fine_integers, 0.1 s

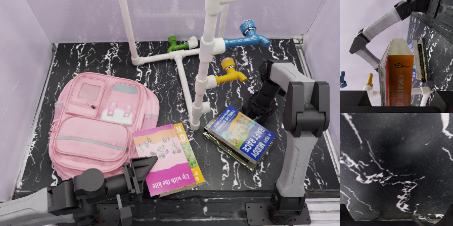R 327 -261 14, -19 14 -97, -66 -75 2, 51. L 112 85 198, 30 -94 -16, -6 15 -99, 30. Camera -175 17 953, 51 2 -86, 0 -100 -3
32704,-26104,1429,-28546,10821,3564,5091,11192,8514,19768,-3597,22274,-18994,2989

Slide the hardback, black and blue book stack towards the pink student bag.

33034,-26392,1423,-28554,10963,3318,5064,11190,8510,19746,-3599,22280,-18990,0
